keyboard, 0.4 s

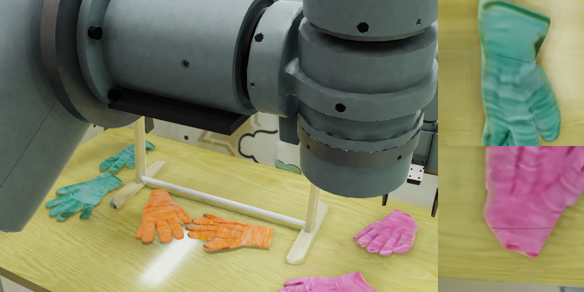R 383 583 837, 2 100 3, -91 1 42, 86. L -222 584 1208, 9 98 16, 85 0 -53, 84. Camera 671, 0 48 88, 100 0 0

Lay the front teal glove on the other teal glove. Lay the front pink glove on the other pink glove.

L> a66 f26 s100 k9 q1 j5
